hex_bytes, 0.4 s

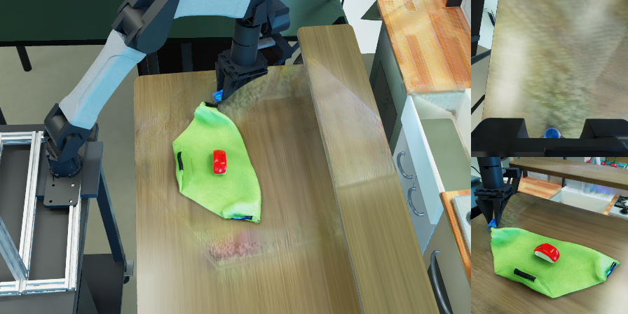R -31 1127 1074, -10 99 -7, 46 -2 -89, 18. Camera 1148, 0 79 62, 100 0 0

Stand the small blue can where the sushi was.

7C49A36506079C2A84F1D
